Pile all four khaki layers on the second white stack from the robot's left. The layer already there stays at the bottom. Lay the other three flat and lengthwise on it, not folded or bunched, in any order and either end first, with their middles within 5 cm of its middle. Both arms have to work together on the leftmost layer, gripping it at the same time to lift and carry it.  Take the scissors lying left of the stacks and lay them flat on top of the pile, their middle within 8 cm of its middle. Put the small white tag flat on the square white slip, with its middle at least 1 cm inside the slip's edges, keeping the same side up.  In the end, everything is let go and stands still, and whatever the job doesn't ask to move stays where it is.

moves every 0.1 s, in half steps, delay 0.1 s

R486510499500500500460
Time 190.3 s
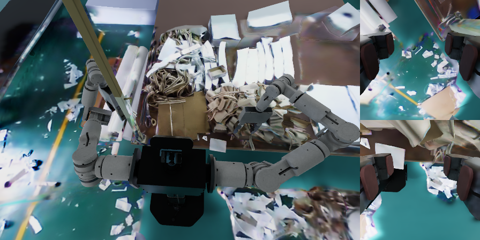C563 R606793380499600500600501494101e668680327 L389794413501600490572493431102e360751388

R472518506502502500460 L494498502
R446536505502504500472 L492498502
R426552504500504498476e443462551 L494498500
R410564503500504498500e422454567 L496498500
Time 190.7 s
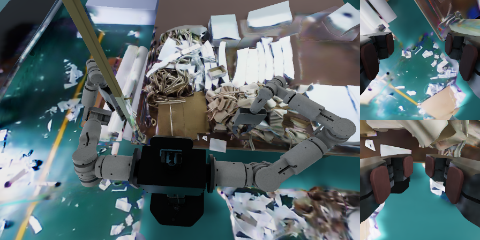C563 R597800380499600500600501492033e664680333 L389794413501600490572492431102e360752388

R402570506
R398574500500502498500
R396574504500504498500
R408570505500504498500
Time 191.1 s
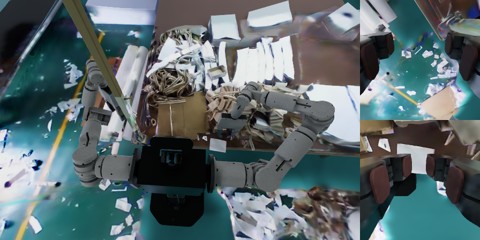C563 R575815380499600500599501488036e646675350 L389794413501600490572492431102e360751388

R420564505500504498500
R430558506500504500500
R438554508500504500500
R444552509502506498500e424512539
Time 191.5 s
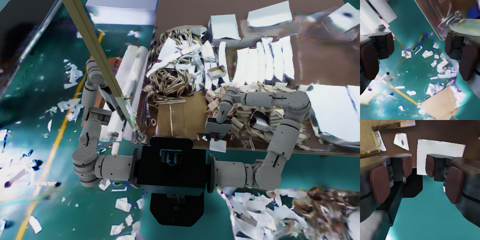C563 R557829380499600499599500484035e629679364 L389794413501600490572492431102e360751388

R446550509502504500500e426512532
R462536508502502500500
R475524510
R487510511
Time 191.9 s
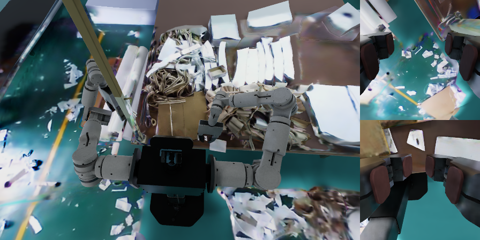C563 R548838380500600499598500482035e616682371 L389794413501600490572492431102e360751388

R498502508
R500498508
R500498508
R501498510
R501498510
R500500506
hold
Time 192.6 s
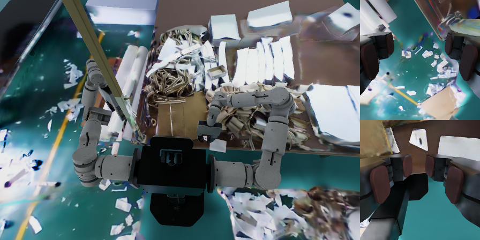C563 R547839380500600499598500481035e614683372 L389794413501600490572492431102e360751388

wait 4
R503506522500502500483
R507512544500502500483
R507516550
R509520550500502500500
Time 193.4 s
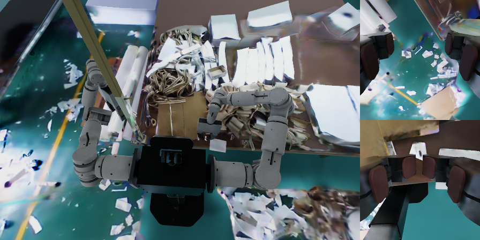C563 R548841387500600500598500481015e614685373 L389794413501600490572492431102e360751388

R506520528
R500516504
R500512498
R500510500
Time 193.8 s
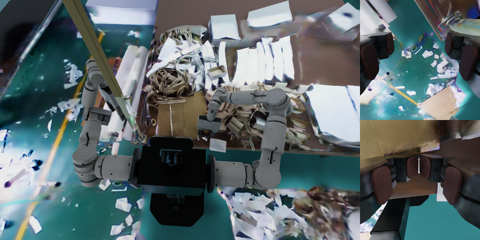C563 R548844393500600500598500480015e615688375 L389794413501600490572492431102e360751388

R500504500
hold
hold
hold
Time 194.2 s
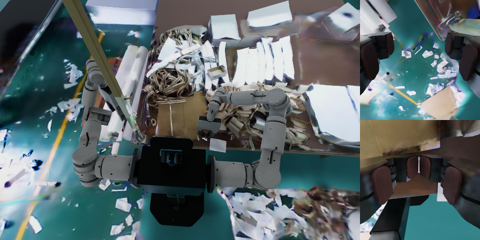C563 R548845393500600500598500480015e615689375 L389794413501600490572492431102e360751388

R500502498
R500504500
R500506500
R500504498
R500504500
R500504500
R500504498
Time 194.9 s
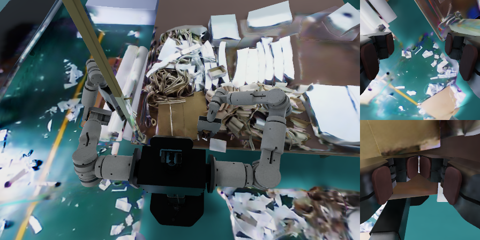C563 R548846392500600500598500479015e615690375 L389794413501600490572492431102e360751388

R500504500
R500504500
R500506498
R500506498
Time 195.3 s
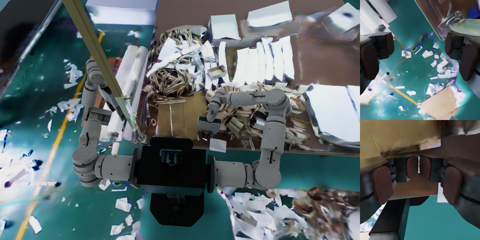C563 R548847392500600500598500480015e614690376 L389794413501600490572492431102e360751388

hold
R500504500
R500504500
R500504500
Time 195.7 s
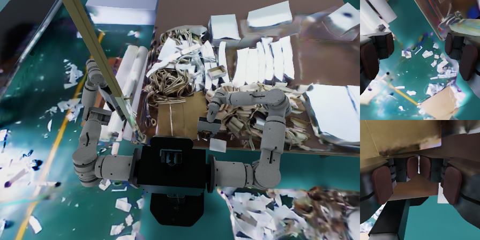C563 R548848392500600500598500480015e614691376 L389794413501600490572492431102e360751388

hold
R500504498
R500506498
R502506500
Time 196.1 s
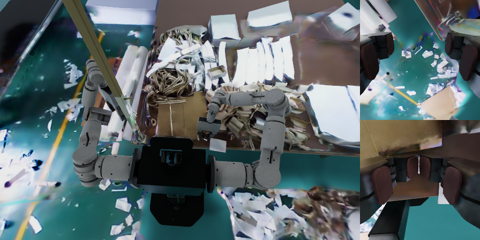C563 R548848392500600500598500480015e614691376 L389794413501600490572492431102e360751388

hold
R500500500
hold
R500500500
R500496500
R500496498
hold
R500502498
R502506500
R500504494500504500500
R497500486500510500500
R495502476500516500500
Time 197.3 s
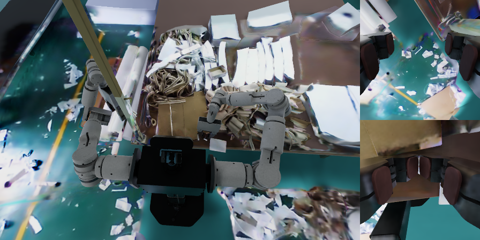C563 R548849392500600500597500477015e614691376 L389794413501600490572492431102e360751388

R490502469500522500500
R490500461500528500500
R500500500500500500500
R500500500500500500500
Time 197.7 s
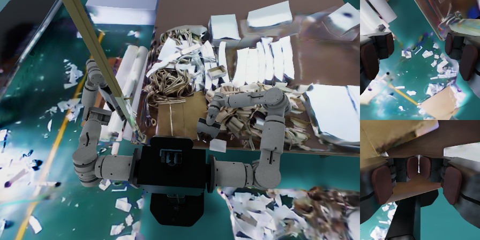C563 R547849387500600500594500465015e611688375 L389794413501600490572492431102e360751388

R495500488500516500500
R502498494
hold
hold
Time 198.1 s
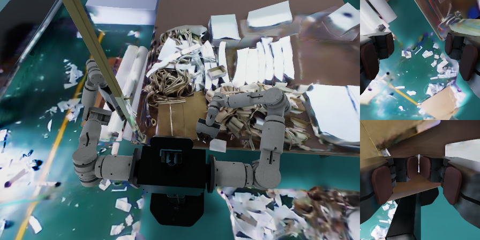C563 R546849387499600500592501461015e611688375 L389794413501600490572492431102e360751388

hold
R497500488500508500500
R493500480500514502500
R497500486500508500500
R499500488500508500500
R495500486500512500500
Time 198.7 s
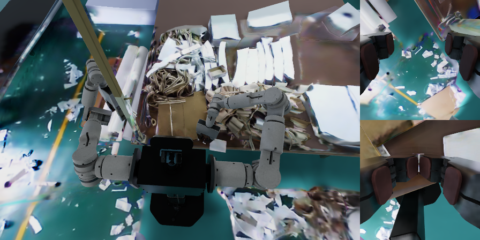C563 R546849384499600501589501454015e610686375 L389794413501600490572492431102e360751388

R497500486500510500500
R497500488500508500500
R497500488498510500500
R497500488500508500500
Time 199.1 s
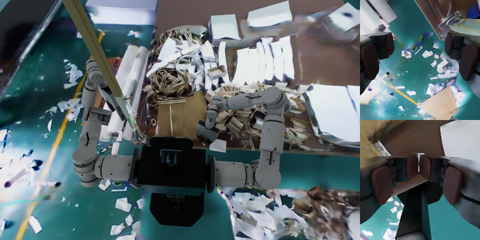C563 R545849381499600500585501447015e608685374 L389794413501600490572493431102e360751388

R497500490500506500500
R497500490500506500500
R498502492500506500500
R500502492500506500500
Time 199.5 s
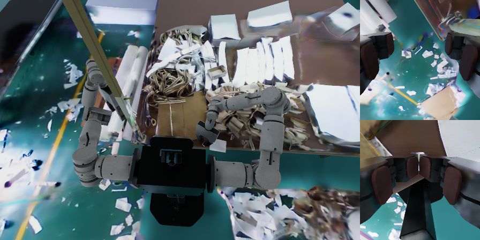C563 R544849379499600500582501443015e607684374 L389794413501600490572493431102e360751388

R500500492500506500500
R500500492500504500500
R498500494500504500500
hold
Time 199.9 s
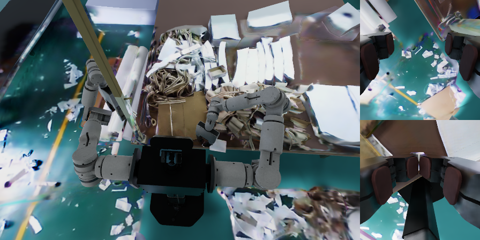C563 R544849378499600500580501439015e606683374 L389794413501600490572493431102e360751388

R500500496500502500500
R500500496500504500500
R500500496
R498500496500504500500
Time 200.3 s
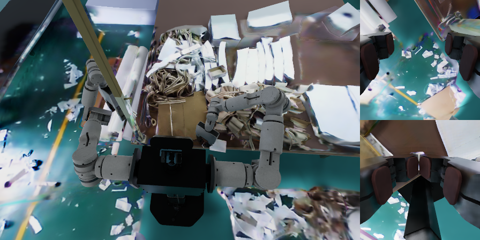C563 R544849377499600500578501438015e605682373 L389794413501600490572493431102e360751388

R498500494
R500500494500504500500
R500500496
R500500496500502500500
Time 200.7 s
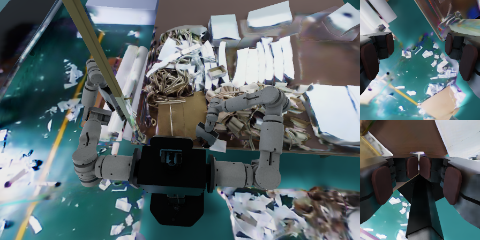C563 R543849376499600500576501435015e604682373 L389794413501600490572493431102e360751388

R498500494500504500500
R498500496
R500500498
hold
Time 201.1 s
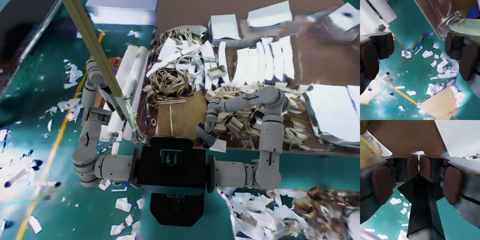C563 R543849375499600500575501434015e603681373 L389794413501600490572493431102e360751388

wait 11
R500494500
R500490500
R498484500
R498478500
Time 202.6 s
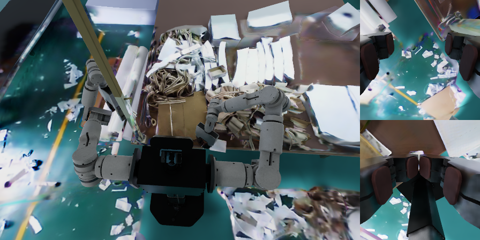C563 R543848375499600500575500434015e604681373 L389794413501600490572493431102e360751388

R498472508500486500540
R499468516500470500540
R495464522500456500521
R494462528500446500510
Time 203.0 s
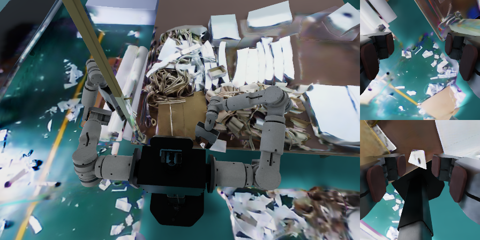C563 R543841375500600500586500449061e607679372 L389794413501600490572493431102e360751388

R493472524500456500500
R495480518500466500500
R497490510500482500500
R498498504
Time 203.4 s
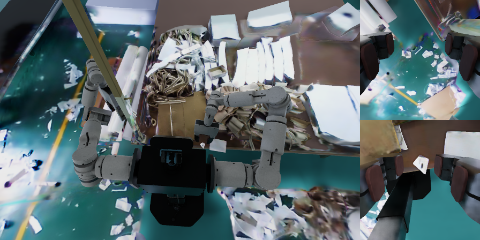C563 R542836380500600499597500477066e610681372 L389794413501600490572493431102e360751388

hold
hold
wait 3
R500508496500500500460
R502516492500498500460
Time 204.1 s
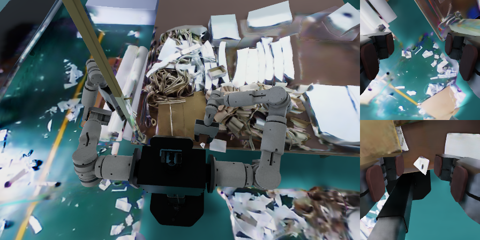C563 R542836380500600499597500478049e611682372 L389794413501600490572493431102e360751388

R503528488500496500486
R505538486500496500492
R505536486
R503532488
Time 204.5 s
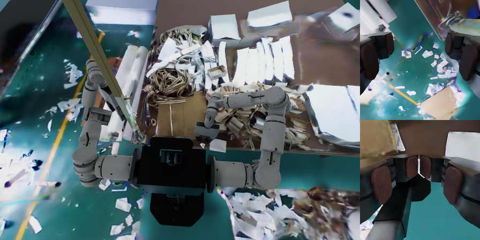C563 R543842379500600500598500479016e610684373 L389794413501600490572493431102e360751388

R502524494
R502518498
R500512500
R500508498
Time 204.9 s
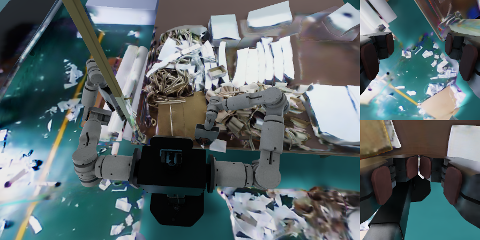C563 R543847378500600500598500479015e609686375 L389794413501600490572493431102e360751388

R500504498
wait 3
R500502500
R500504500
R500504500
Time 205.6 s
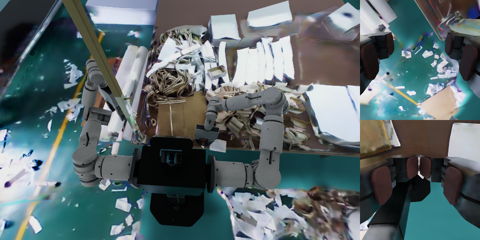C563 R543848377500600500598500479015e608687375 L389794413501600490572493431102e360751388

R500504500
R500504500
R502504500
R502504500
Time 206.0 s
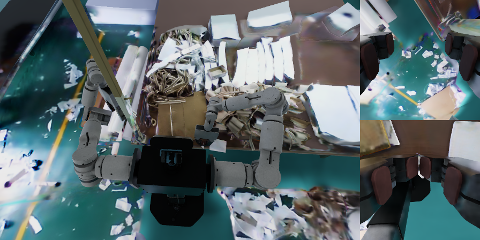C563 R543848377500600499598500480015e608687375 L389794413501600490572493431102e360751388

R500504500
R500504500
R500500500
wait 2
R500498500
R500496500
hold
R500500498500502500500
R500500494500506500500
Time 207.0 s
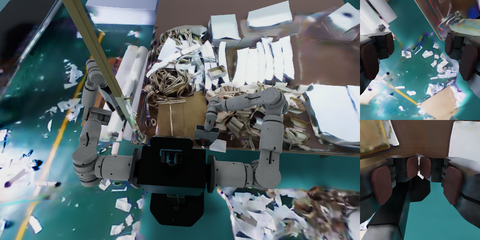C563 R544849377500600499598500479015e608687376 L389794413501600490572493431102e360751388

R500500494
R500500494500504500500
R500502494500506500500
R498502494
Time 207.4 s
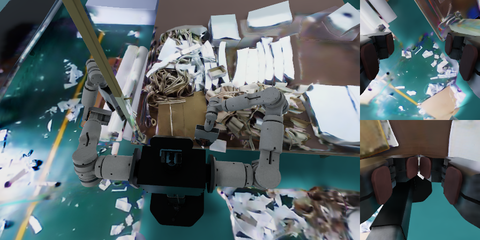C563 R543849377500600500597500475015e608687375 L389794413501600490572493431102e360751388

R498502496500504500500
R500500496
R500500496500504500500
R500500494
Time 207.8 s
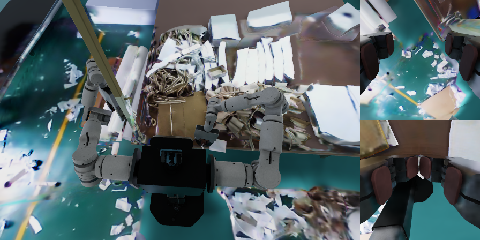C563 R543849376500600500596500472015e607686375 L389794413501600490572493431102e360751388

R500500494500504500500
R500500494500506500500
R500500494
R500500496500504500500
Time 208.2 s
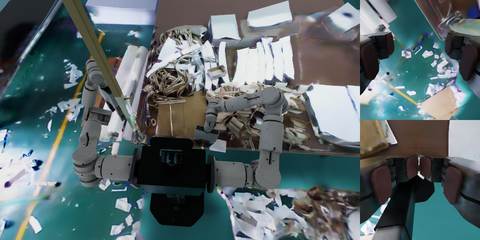C563 R543849375500600500595500469015e606685375 L389794413501600490572493431102e360751388

R500500496
R500500496500504500500
hold
hold
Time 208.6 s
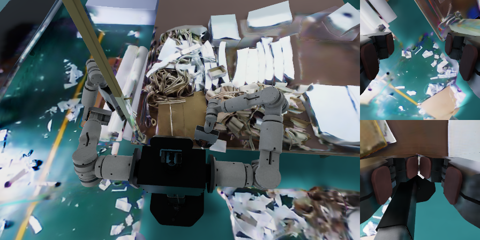C563 R543849374500600500594500467015e606685375 L389794413501600490572493431102e360751388

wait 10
R500496500
R500490500
R500482500
R500478502
R499472510500496500540
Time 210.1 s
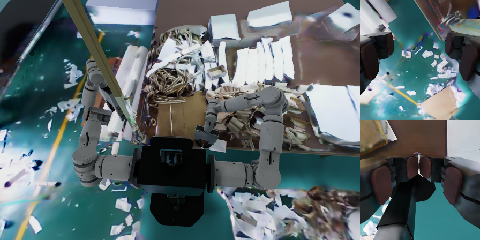C563 R543847374500600500594500467015e606684374 L389794413501600490572493431102e360751388

R499468516500494500540
R496466526500492500521
R496462534500488500510
R496470528500490502500
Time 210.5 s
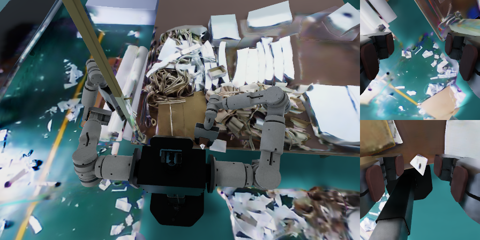C563 R543840376501600499597499474065e609682373 L389794413501600490572493431102e360751388

R495478520500494502500
R499488510
R498498504
hold
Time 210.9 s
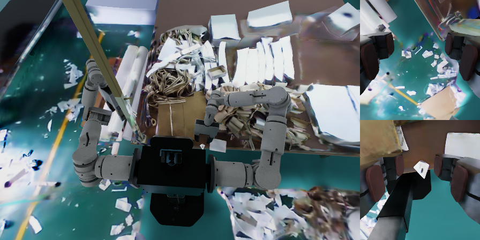C563 R542836380500600499597500478065e612682372 L389794413501600490572493431102e360751388

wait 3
R492496506503500510471
R483492513503500520471
R483488513502500532500
R481486513505502542500
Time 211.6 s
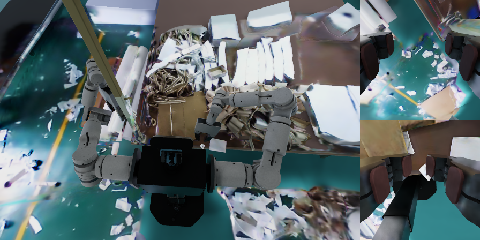C563 R539834383489599501597511478034e622684369 L389794413501600490572493431102e360751388

R496484506505502544500
R508484500503498546500
R512486501503496550500
R516488501505496552500
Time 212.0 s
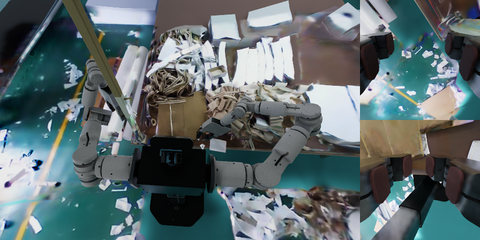C563 R537831384455589504588545483036e655698355 L389794413501600490572493431102e360751388

R520492499503498550500e615606373
R524500495501500548500e576586391
R529506488503506548500
R537514480503508548500e539548414
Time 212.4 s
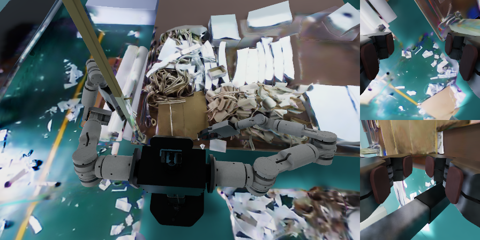C563 R538827383426567504566574490034e678719332 L389794413501600490572493431102e360751388

R548518463505512548500e526528430
R551518453507516550500e519528449
R553524449507520542500e512524461
R549528447506524532500e506522474
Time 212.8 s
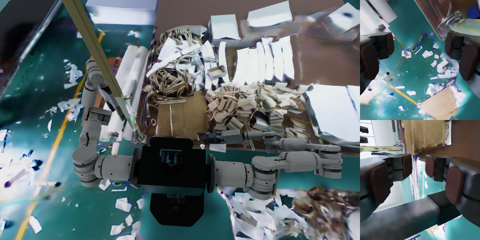C563 R543827376409540511539592493035e683726321 L389794413501600490572493431102e360751388

R533532448503526516500
R515532451502526506500
R507530453502528506500
R507538455500532506500
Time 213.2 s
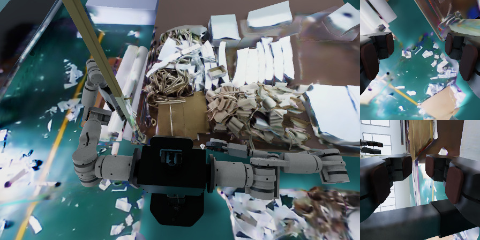C563 R550834368409528531527596492035e684731316 L389794413501600490572493431102e360751388

R502538464498528506500
R500538472498522504500
R497534486500514504500
R496536494498510502500e483548519
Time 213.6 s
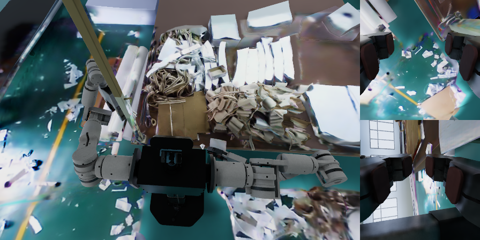C563 R552841362416525548522597488035e683741316 L389794413501600490572493431102e360751388

R498534504498508498500e485536523
R496530506498504498500
R498522506500504500500
R498516506500504500500
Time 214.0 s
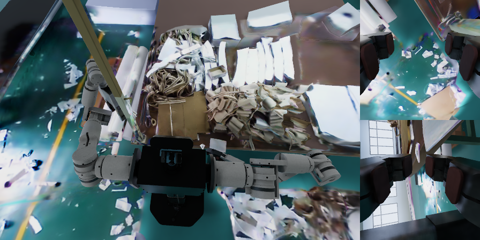C563 R552848362419526553521597486035e680749319 L389794413501600490572493431102e360751388

R498508502
hold
hold
hold
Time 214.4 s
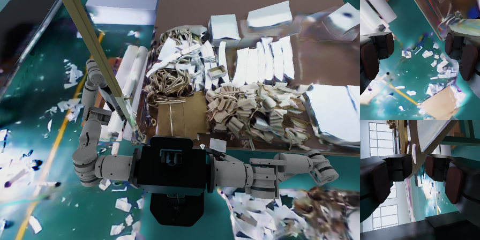C563 R552849363420526554521597485035e680751319 L389794413501600490572493431102e360751388

R486504505
R473506512
R463504514
R459504516
R469500514
